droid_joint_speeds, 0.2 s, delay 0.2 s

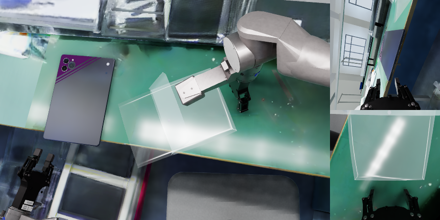R joints 78 19 -103 -84 13 39 62, 385 -5 26, -4 10 -99, 92 38 0, 70. L joints 40 13 -48 -77 75 -68 26, 216 474 26, 96 -23 -15, -21 -26 -94, 36. Camera 147 3 850, 23 19 -96, 5 -98 -18

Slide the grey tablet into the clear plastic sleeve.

[0.00, 0.00, -0.01, 0.01, 0.00, -0.02, -0.01, 0.00, -0.04, 0.09, 0.16, 0.12, 0.34, 0.20, 0.45, 0.49]
